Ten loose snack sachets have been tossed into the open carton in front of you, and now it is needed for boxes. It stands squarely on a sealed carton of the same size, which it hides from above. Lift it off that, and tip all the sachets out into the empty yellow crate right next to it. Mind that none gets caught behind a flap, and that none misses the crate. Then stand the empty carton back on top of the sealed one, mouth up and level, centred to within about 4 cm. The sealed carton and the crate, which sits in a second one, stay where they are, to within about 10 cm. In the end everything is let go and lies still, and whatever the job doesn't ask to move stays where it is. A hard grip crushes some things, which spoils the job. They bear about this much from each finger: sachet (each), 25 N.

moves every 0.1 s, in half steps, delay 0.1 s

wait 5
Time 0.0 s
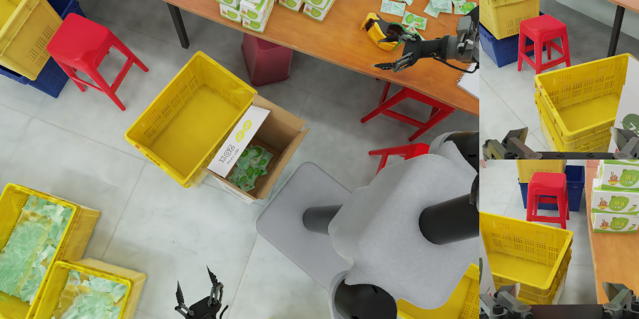C579 R603709376421556525529498596088e711680281 L467709209461556573588498548088e576674120

R477502484500492500460
R453506469499486502460
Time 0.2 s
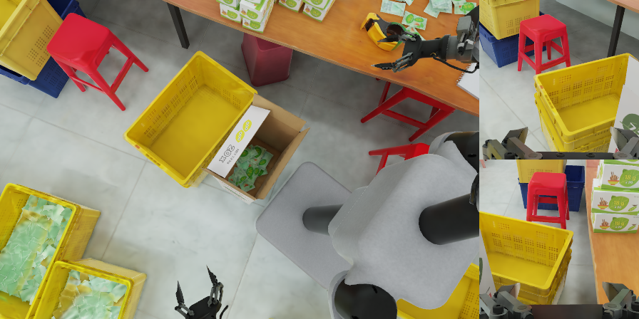C579 R602709375421556525528498596083e711680282 L467709209461556573588498548088e576674120

R439508457499482502460e509462527
R441506456498482504460e510452528
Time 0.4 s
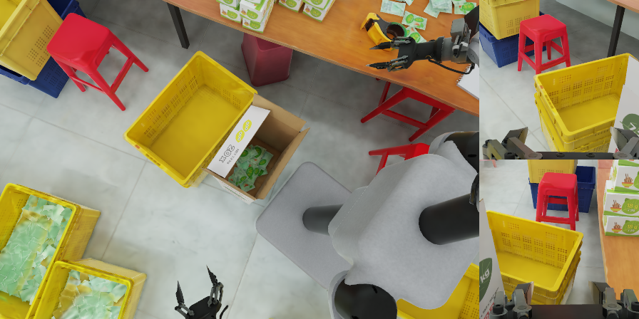C579 R597710372419555520523498597053e711678284 L467709209461556573588498548088e576674120

R445512454497482501460
R443510457497482501465
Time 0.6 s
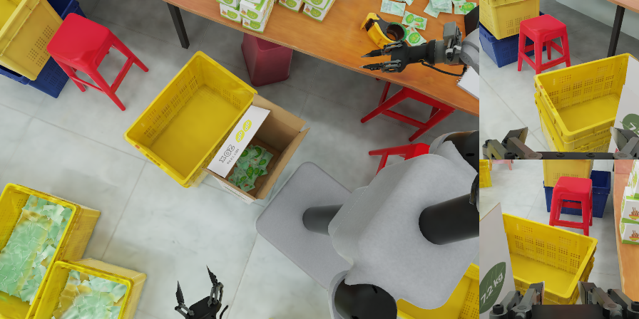C579 R592710367417555515517499599027e712674287 L467709209461556573588498548088e576674120

R441506456499482502481e501472541
R441504458499484502500e500466543
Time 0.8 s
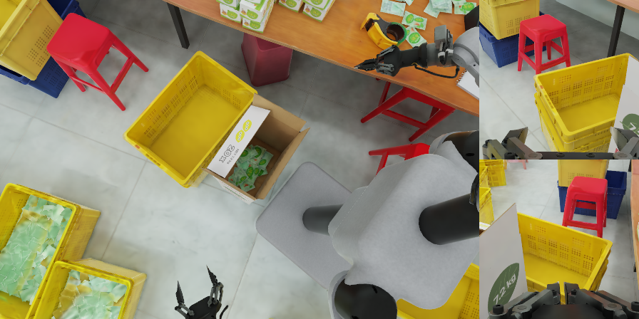C579 R588711364417555510512500599004e712673290 L467709209461556573588498548088e576674120

R445510454497484501500
R442508455497482501500
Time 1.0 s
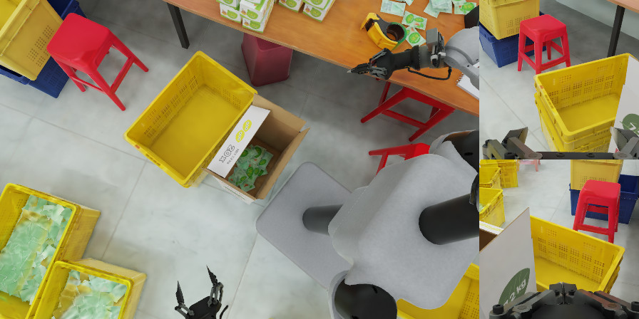C579 R580712359416554504505500600000e712670295 L467709209461556573588498548088e576674120

R444508456497482501500
R443506457499484502500e490476558
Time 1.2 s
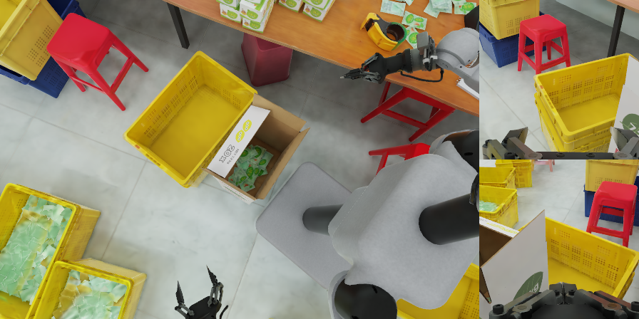C579 R576712355416554500501501600000e712669299 L467709209461556573588498548088e576674120

R444506456499484502500e488474559
R446510452498482499500
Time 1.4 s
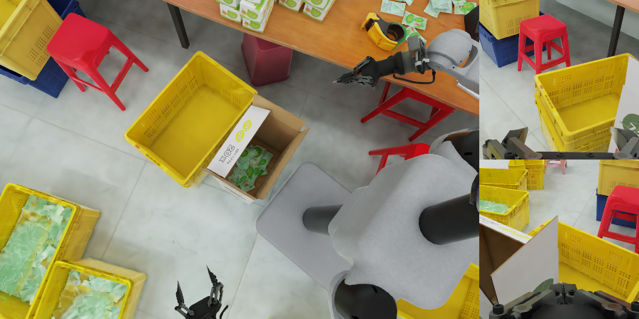C579 R569713350415553494494501600000e710667306 L467709209461556573588498548088e576674120

R445508454500484500500
R444506456500484500500
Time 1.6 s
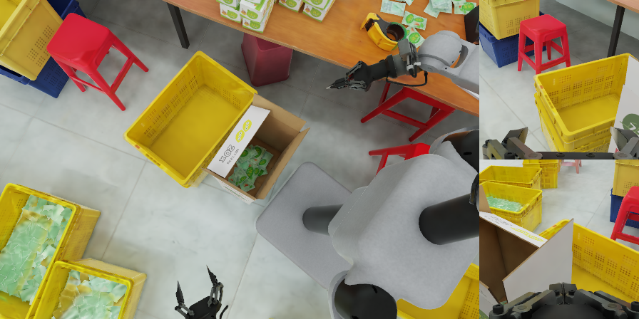C579 R564714345416553489488501599000e709665312 L467709209461556573588498548088e576674120

R443504453500482500500
R444504456501484498500
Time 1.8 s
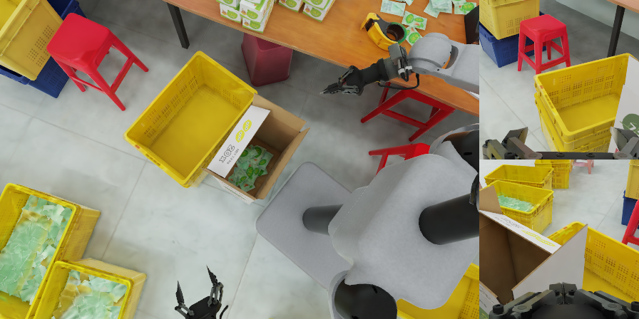C579 R559715341417553484482501598000e706664319 L467709209461556573588498548088e576674120

R446504456501484498500
R447506455501484498500e455476574
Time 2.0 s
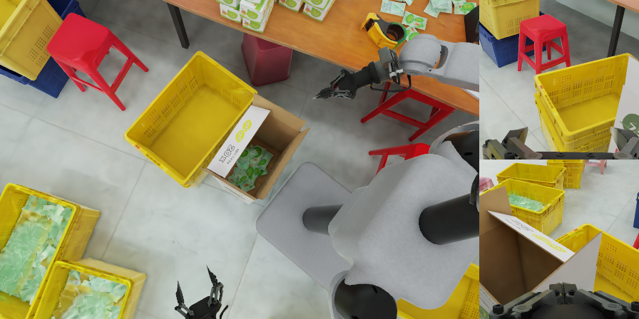C579 R554715337418554481478501598000e703664324 L467709209461556573588498548088e576674120

R447508455501484498500e451476574
R447508455502484496500
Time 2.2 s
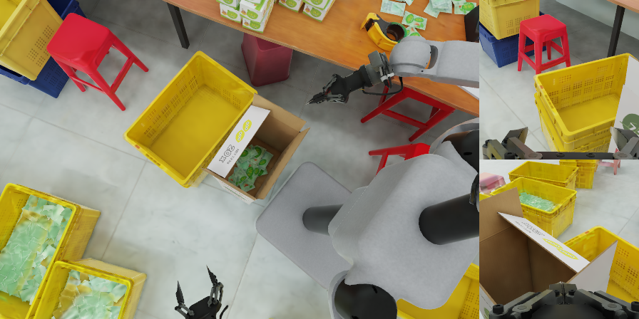C579 R548716331420554475471501596000e698661334 L467709209461556573588498548088e576674120

R448508457504486497500
R448508457505486496500
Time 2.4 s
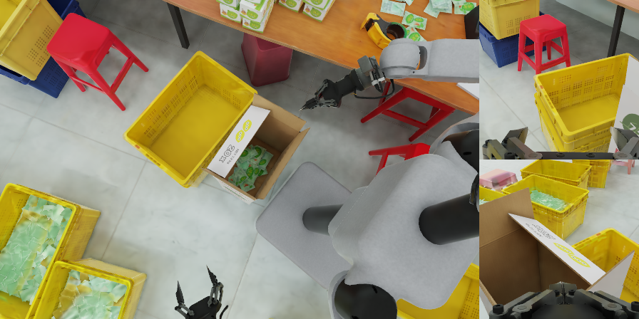C579 R544716328421555472467501594000e693659339 L467709209461556573588498548088e576674120

R449510456505484496500
R448508457505484496500
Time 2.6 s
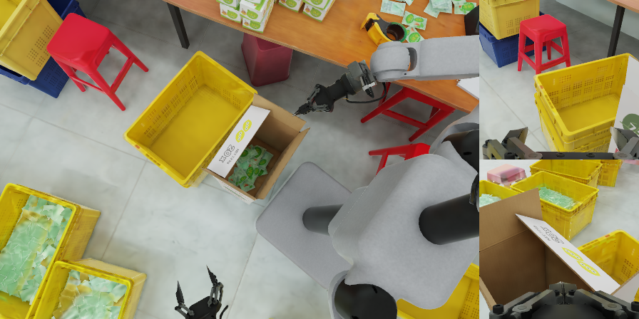C579 R539717323424557469462500593000e687658346 L467709209461556573588498548088e576674120

R449510460505486496500
R449510460506488496500
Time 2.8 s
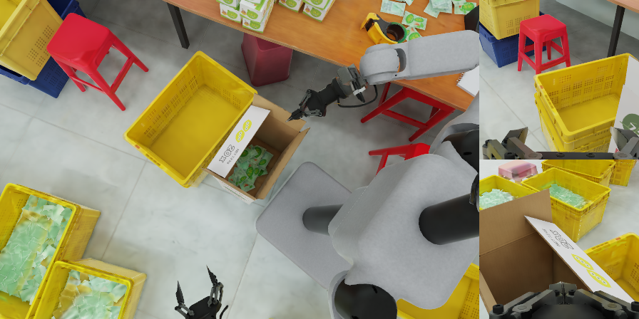C579 R532718317427559465456498590000e677655354 L467709209461556573588498548088e576674120

R469506477504494500500
R475506478503494499500
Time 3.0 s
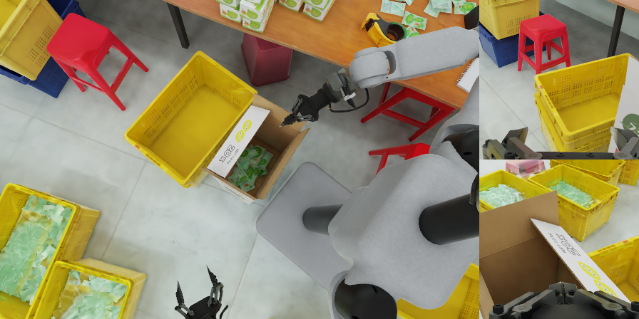C579 R528719314429560463452497588000e670654359 L467709209461556573588498548088e576674120

R471506478504494497500
R468506475504492497500
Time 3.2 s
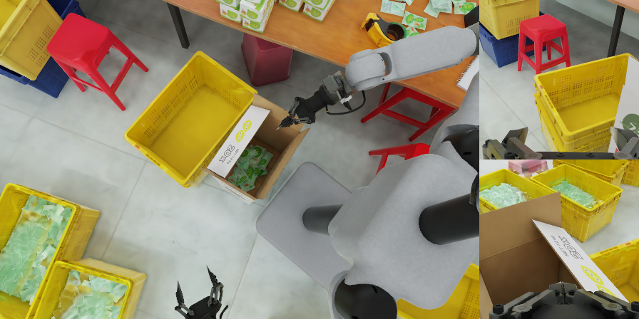C579 R526720312429560463451496587000e668653360 L467709209461556573588498548088e576674120

R480504487
R485504490503496499500
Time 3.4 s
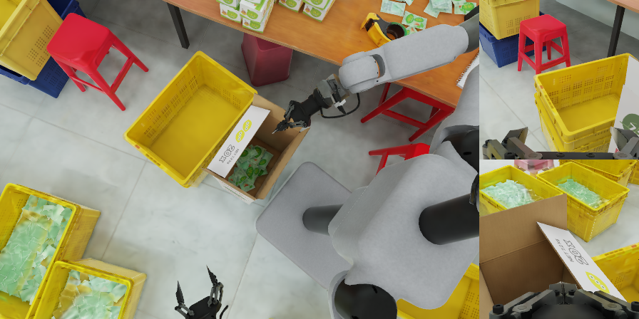C579 R523720309431562462448496585000e661652363 L467709209461556573588498548088e576674120

R484502487
R484502487503498499500
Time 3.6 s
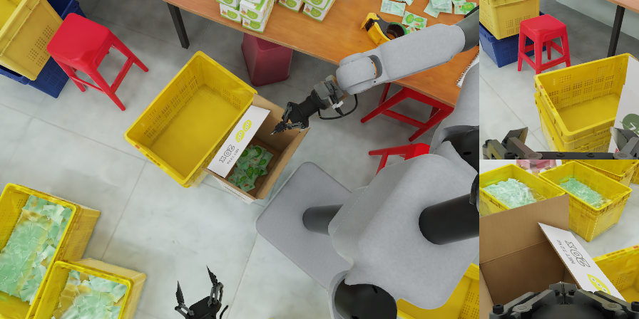C579 R521721308432562461447495585000e659652364 L467709209461556573588498548088e576674120

R488504492503498499500
R489502495e479484505
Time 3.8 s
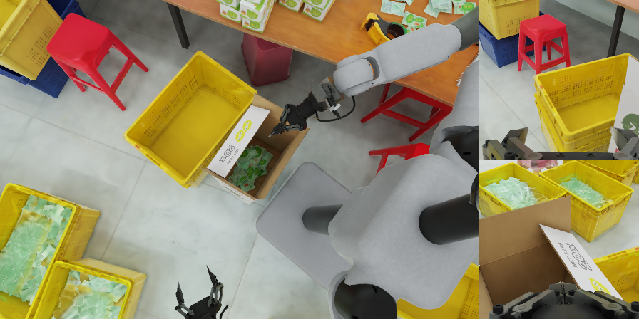C579 R520721307432563461446494584000e656651365 L467709209461556573588498548088e576674120

R491502495502498501500e482482504
R491502495
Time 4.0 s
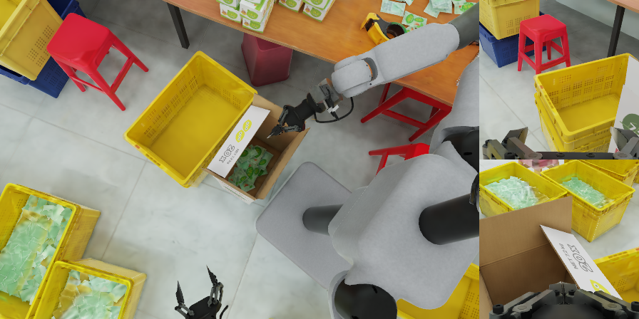C579 R519721306433563461446494584000e654650366 L467709209461556573588498548088e576674120

R491502495
R491502495501498498500
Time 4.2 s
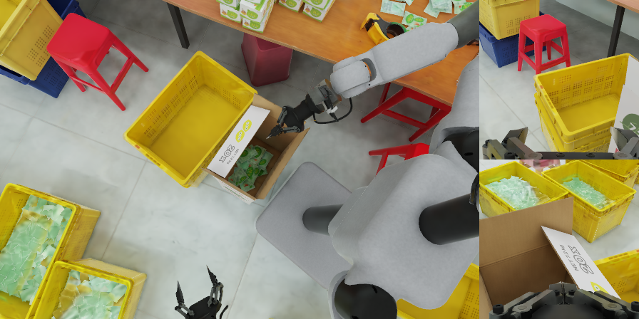C579 R518722305433563461445493584000e653649366 L467709209461556573588498548088e576674120

R495500497
hold
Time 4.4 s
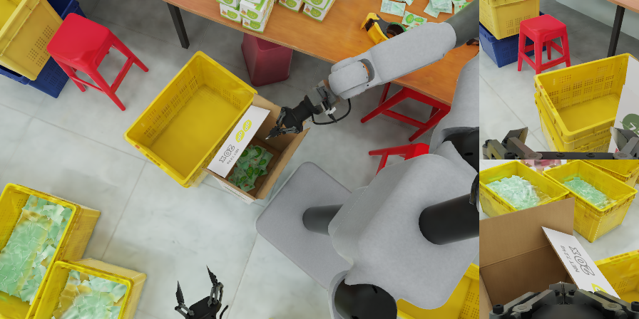C579 R518722305433563461445494583000e652649367 L467709209461556573588498548088e576674120

hold
hold
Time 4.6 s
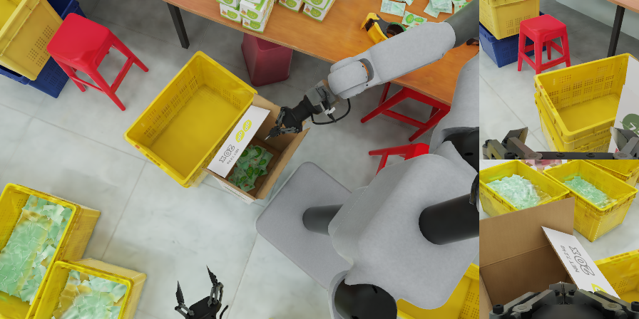C579 R518722305433563461445494583000e651649367 L467709209461556573588498548088e576674120

hold
R498524504508496502500 L495506502498502504494
R497548505517492502500 L489510503498502508494
R502564505518492500500 L486514506498504508489e490470493
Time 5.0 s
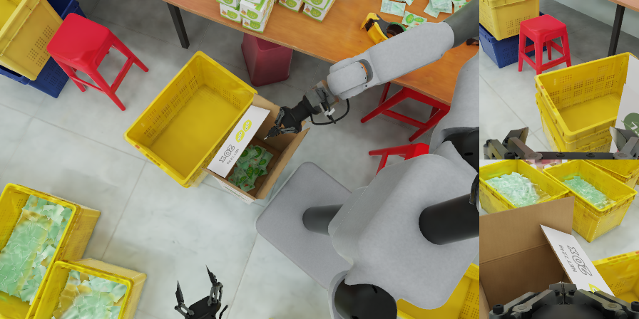C579 R517724306434564462443489582000e650649367 L466710209461556573588500547086e575674120

R500560504517490502500 L486514506498504508492e487462491
R499562506517488502500 L487520503496504507488
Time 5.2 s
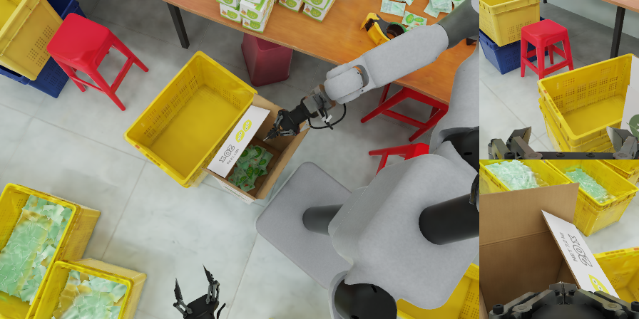C579 R517731306434566464440483579000e647649368 L464711210460554574589504546079e574672120

R496562507519488503500 L487520503498504508491
R493564510519488503500 L486520506497504510486
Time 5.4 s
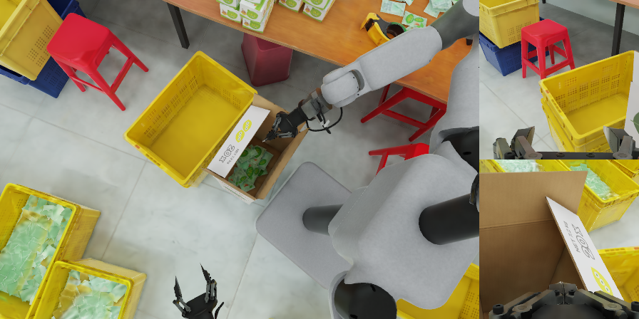C579 R517735307435568465438479575000e645650368 L463712210459554574589506545074e573670119

R490564511517486502500 L483518507497504510490
R484562519518484505500 L482518509496506512484e481496497
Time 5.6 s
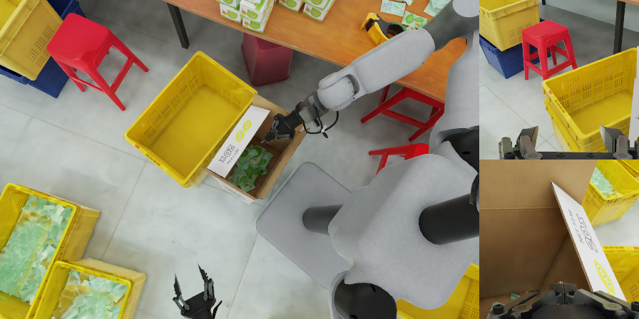C579 R516743308436569467434472569000e640651369 L461715211458553574590511543064e572670119

R478558525520484506500 L478520507498506512488e481496497
R482540527520482506500 L478528509498506512479
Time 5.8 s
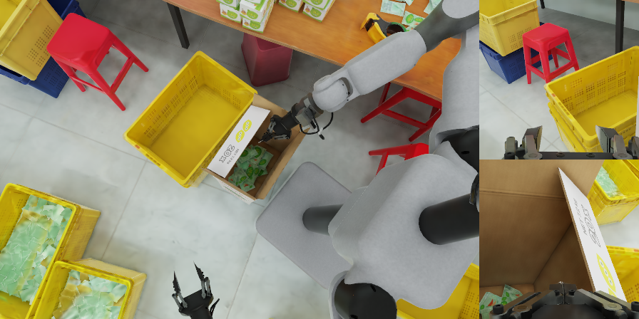C579 R514749310436570468430465563000e636652370 L459716212457552574590516541055e570670119

R484520528519478507500 L476530508497504514484
R488486528517474506500 L472530510498506517473
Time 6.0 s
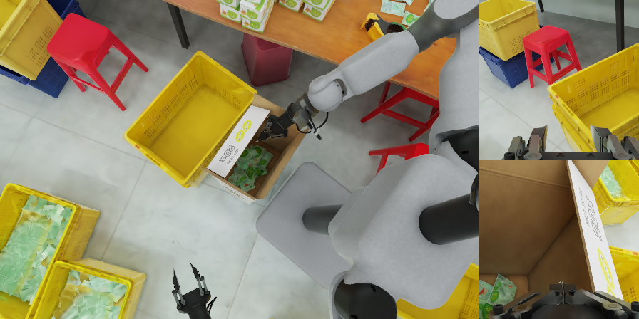C579 R512752313437571468427459555000e633651370 L457719212456550574590521539043e568670119

R491460527515470506500 L470532514498508517480
R484448532513466500500 L469534511496506516476
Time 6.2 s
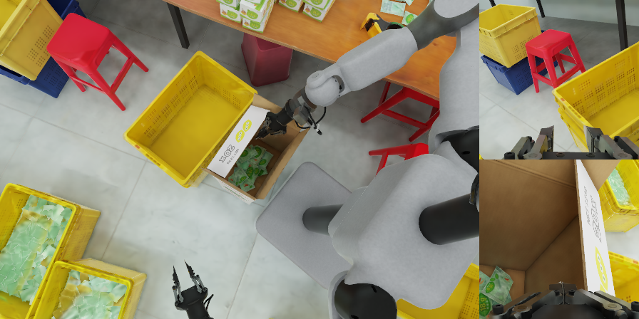C579 R512750315439571466422455545000e632649370 L454722214455548575589527536027e566671119

R481458537513466493500 L472532510496506516485
R472462542514466491500 L475528510499506515484
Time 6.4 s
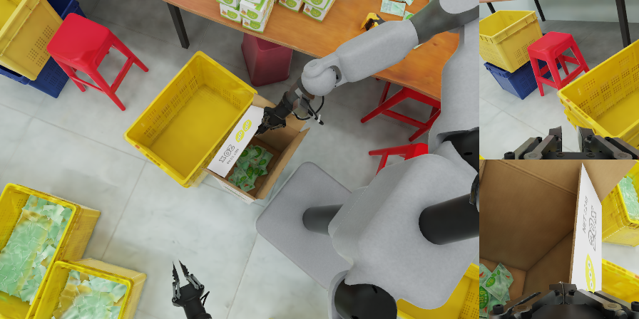C579 R512746317445574461417455532000e630645370 L451725215454546576588533534012e563672119

R470464545512466490500 L476528508499506515492
R467470551513466489500 L476528508497506514500
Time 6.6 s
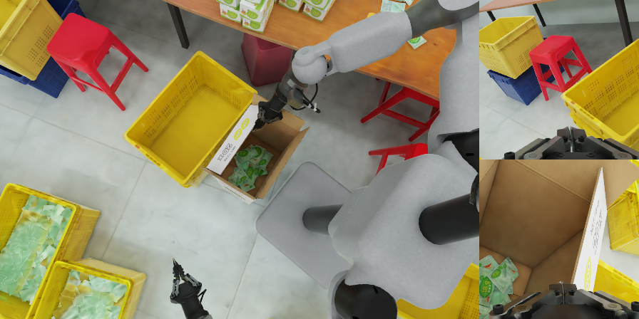C579 R510743320454577457411458519000e625642369 L448727216453544576587539531001e560673119

R465476554514468487500 L476528508497506514500
R460484556514470487500 L475526510497508514500
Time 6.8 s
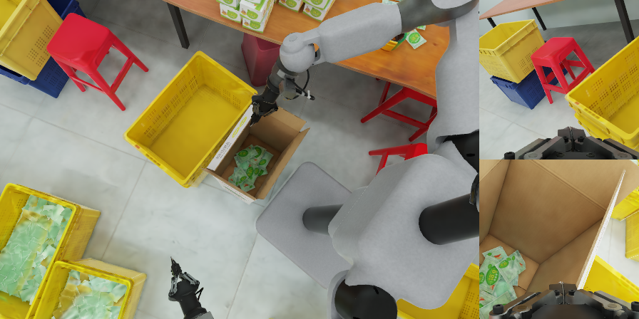C579 R509741323461580455408461508000e620639369 L446730216452542577586543530000e558673119

R456490559514472489500 L476528508497506514500
R467488551516472490500 L476526508497506514500
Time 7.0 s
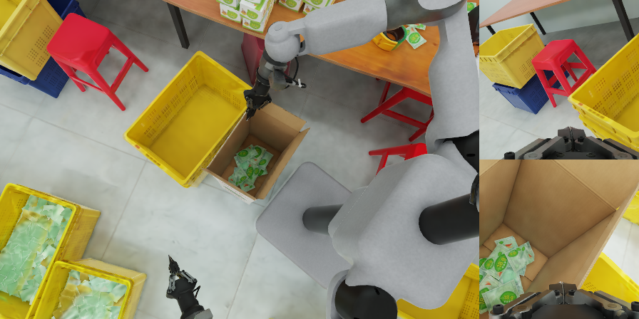C579 R506739328471584454406466495000e611637367 L444732217452541578584548527000e555674119

R484486539516472490500 L478528509497506514500
R510474521517470493500 L476526508497506514500
